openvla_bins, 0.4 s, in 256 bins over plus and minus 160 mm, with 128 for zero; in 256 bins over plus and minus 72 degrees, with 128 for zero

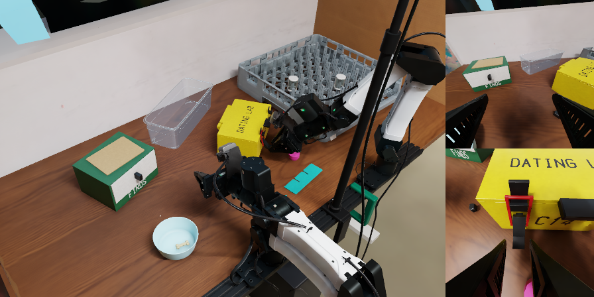R 169 -8 1255, -72 38 58, 26 -62 74, 33. L -27 52 1040, -62 -38 69, 78 -37 50, 96. Camera 881, 0 -75 -66

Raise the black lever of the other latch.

128 128 128 128 128 128 32 128 128 128 128 128 128 254
